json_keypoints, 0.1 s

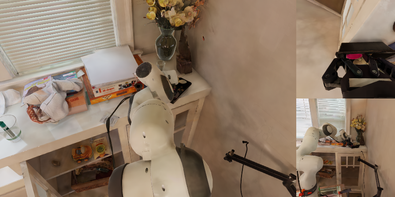R 645 -539 35, 11 -59 -80, 98 18 0, 67. Camera 150 3 749, 54 -43 -72, -62 -79 0
{"arm": {"points": [632.3, -468.3, 131.0, 602.5, -547.0, 35.0, 688.1, -531.1, 34.9]}}

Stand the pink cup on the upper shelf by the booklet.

{"arm": {"points": [633.7, -468.4, 130.7, 604.4, -547.5, 34.8, 690.1, -531.1, 34.8]}}
